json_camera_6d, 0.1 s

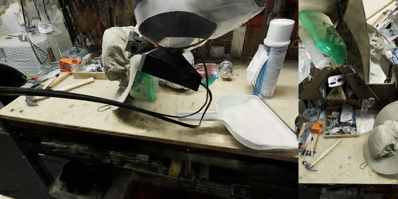R -28 -118 543, -48 11 87, -86 -24 -45, 52. Camera 430, -9 -82 -57
{"arm": {"position": [-0.028, -0.118, 0.543], "rotation": [-0.163, 0.965, -0.207, -0.861, -0.241, -0.448], "gripper": 0.052}}

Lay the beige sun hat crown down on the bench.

{"arm": {"position": [-0.027, -0.118, 0.542], "rotation": [-0.160, 0.965, -0.209, -0.862, -0.240, -0.447], "gripper": 0.047}}
